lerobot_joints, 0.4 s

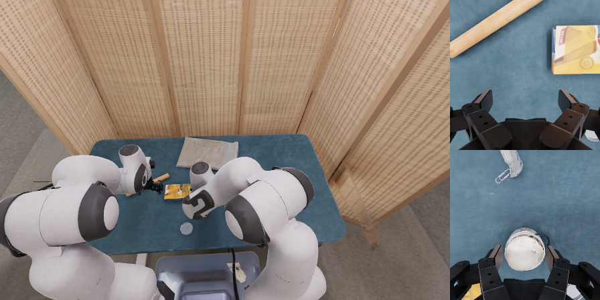R joints 25 13 10 -141 -6 154 79, 387 31 57, 0 0 -100, -99 -10 0, 57. L joints -2 -3 9 -153 1 149 -44, 416 296 110, 0 0 -100, 9 -100 0, 85. Camera -113 -68 1098, 64 1 -77, 4 -100 2
{"right_j1.pos": 24.7, "right_j2.pos": 13.5, "right_j3.pos": 10.4, "right_j4.pos": -141.4, "right_j5.pos": -5.8, "right_j6.pos": 154.5, "right_j7.pos": 79.2, "right_grip.pos": 67, "left_j1.pos": -1.9, "left_j2.pos": -3.1, "left_j3.pos": 8.6, "left_j4.pos": -152.5, "left_j5.pos": 1.2, "left_j6.pos": 149.3, "left_j7.pos": -44.4, "left_grip.pos": 100}

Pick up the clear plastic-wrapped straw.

{"right_j1.pos": 23.6, "right_j2.pos": 8.5, "right_j3.pos": 10.9, "right_j4.pos": -143.1, "right_j5.pos": -3.8, "right_j6.pos": 151.3, "right_j7.pos": 76.9, "right_grip.pos": 83, "left_j1.pos": -6.0, "left_j2.pos": -3.1, "left_j3.pos": 5.2, "left_j4.pos": -153.5, "left_j5.pos": -1.1, "left_j6.pos": 151.6, "left_j7.pos": -42.0, "left_grip.pos": 88}
